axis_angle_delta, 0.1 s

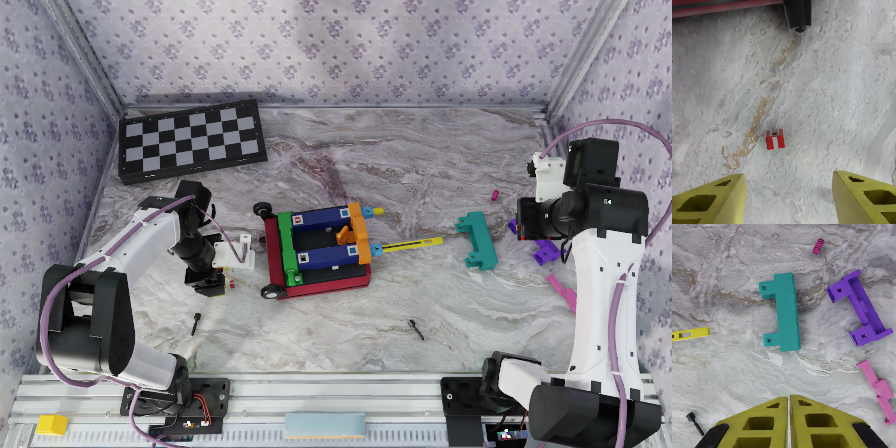R 242 -334 257, 47 2 -88, 2 -100 -1, 0. L 225 232 60, -4 -24 -97, -100 -5 5, 42. Camera -170 -2 953, 50 0 -86, 0 -100 0

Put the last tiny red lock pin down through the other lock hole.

right position: 0.0 0.0 0.0; rotation: 0.46 -0.47 -0.75 0.1
left position: 0.8 -0.5 0.9; rotation: -0.40 -0.82 -0.41 3.7; gripper: 4.2
